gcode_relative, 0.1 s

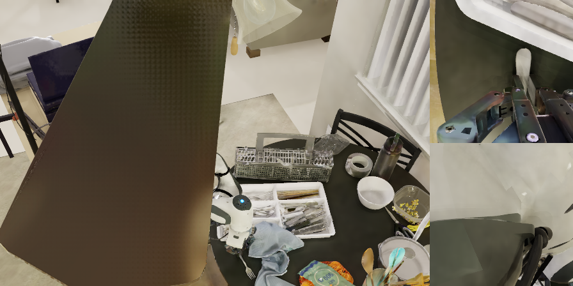R 572 242 14, 3 0 -100, 12 99 0, 13. Camera 1317 -355 1668, -58 37 -72, 54 84 0

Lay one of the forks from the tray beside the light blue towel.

G91 G1 X0.0 Y0.0 Z0.0 A0.0 B0.1 C-0.2 S0.0
